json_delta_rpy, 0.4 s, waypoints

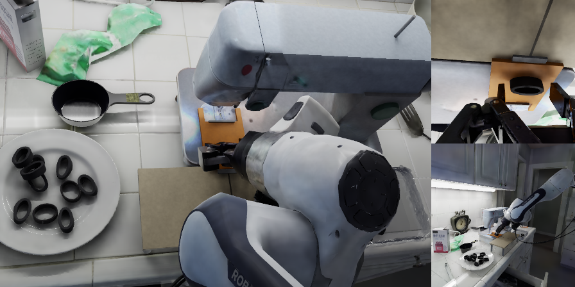R 738 -13 97, 53 8 -85, -14 99 0, 56. Camera 457 198 709, 41 -27 -87, -12 -96 25

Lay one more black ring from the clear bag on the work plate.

{"arm": {"position": {"x": -24.4, "y": -17.0, "z": 24.3}, "rotation": {"roll": -0.3, "pitch": 0.1, "yaw": 0.3}}}
